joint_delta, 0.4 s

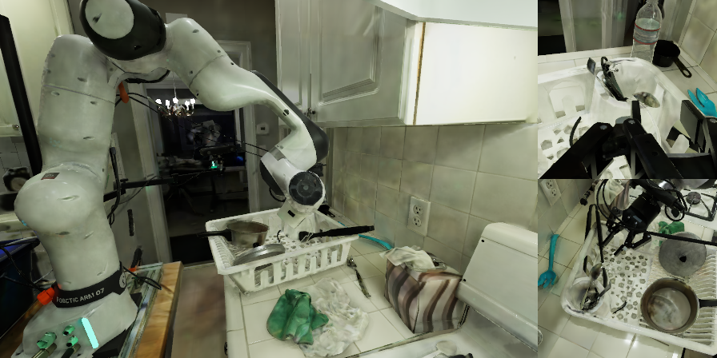R joints 17 15 -20 -130 94 118 35, 589 155 193, 36 83 -42, 93 -35 11, 42. Camera 292 -521 457, 24 94 -23, 97 -25 -4

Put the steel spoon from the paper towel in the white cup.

done
